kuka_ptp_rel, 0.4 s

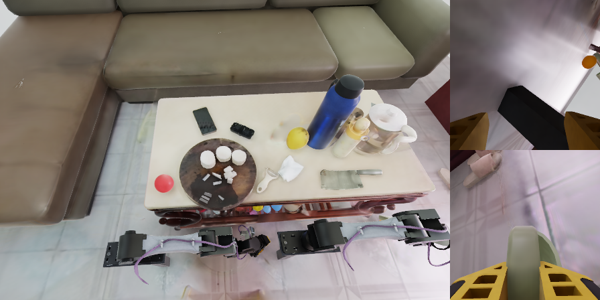R joints -89 177 112 28 -10 28, 39 -942 250, 18 -79 -59, -87 15 -47, 16. L joints -86 206 122 47 -3 -113, 47 -217 71, 11 -79 -61, 43 -51 74, 55. Camera -107 -3 1290, 53 -3 -85, -6 -100 0

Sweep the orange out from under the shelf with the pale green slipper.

R: PTP_REL {A1 0.19, A2 -0.20, A3 0.15, A4 -0.58, A5 0.81, A6 0.44}
R: GRIP(0.0)
L: GRIP(55.5)
